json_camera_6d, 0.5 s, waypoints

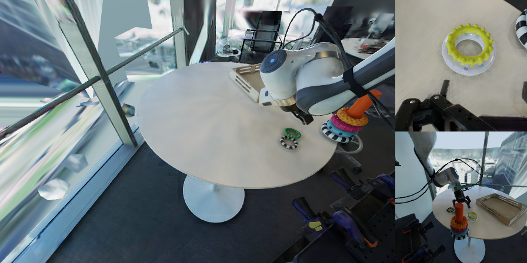R 411 -63 655, 62 35 70, 38 64 -66, 88. Camera 461, 1 -69 -72
{"arm": {"position": [0.411, -0.063, 0.655], "rotation": [0.682, -0.681, -0.266, 0.383, 0.642, -0.664], "gripper": 0.088}}

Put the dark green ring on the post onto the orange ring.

{"arm": {"position": [0.376, -0.024, 0.591], "rotation": [0.536, -0.844, 0.019, 0.751, 0.466, -0.467], "gripper": 0.088}}
